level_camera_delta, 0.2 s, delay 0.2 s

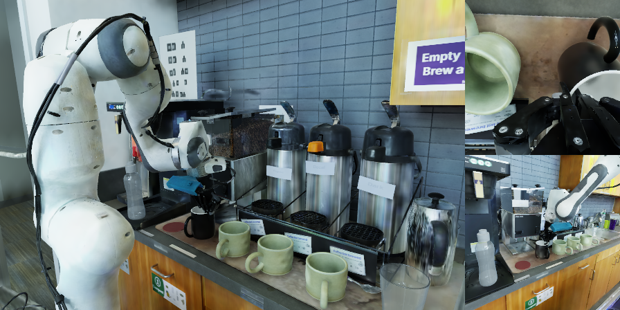R -87 409 1000, 14 98 15, -74 0 67, 8. Camera 498, 0 19 98, 100 2 0

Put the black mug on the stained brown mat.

R500499507500499501493
